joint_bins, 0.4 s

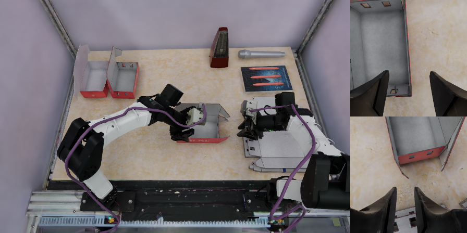R joints -3 73 44 -43 -56 -70, 243 -198 119, 20 82 -54, 97 -25 -1, 25. L joints -41 94 66 -31 33 45, 240 -1 116, -5 -69 -72, -100 9 -1, 57. Camera -165 19 969, 49 3 -87, 0 -100 -4

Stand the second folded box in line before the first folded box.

128 128 128 129 128 129 73 127 129 130 126 128 129 162
